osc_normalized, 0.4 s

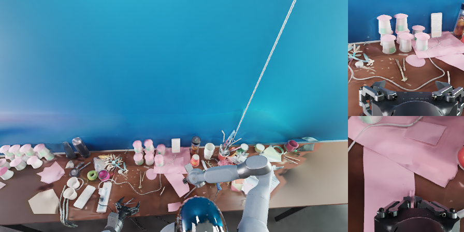R 455 -43 16, 31 15 -94, 43 -90 0, 9. L 307 318 136, 80 -23 -55, -28 -96 0, 103. Camera -43 72 1250, 69 -4 -72, -5 -100 0

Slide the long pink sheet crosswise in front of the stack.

[0.099, 0.016, 0.001, 0.004, 0.011, 0.437, 1.00, 0.000, 0.000, 0.000, 0.000, 0.000, 0.000, -1.00]
